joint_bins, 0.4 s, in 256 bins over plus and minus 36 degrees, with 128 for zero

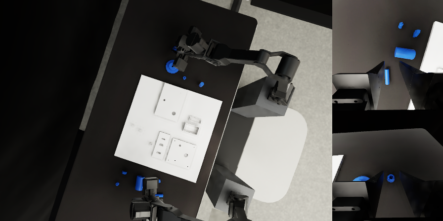R joints -3 113 62 9 1 0, 500 -277 44, 74 -5 -67, -5 -100 1, 36. L joints 17 101 68 -36 -2 -4, 377 369 72, 34 14 -93, 37 -93 0, 33. Camera 414 40 1196, 2 -4 -100, -93 -38 0

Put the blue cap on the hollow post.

128 128 128 128 128 128 104 121 196 193 161 132 141 103
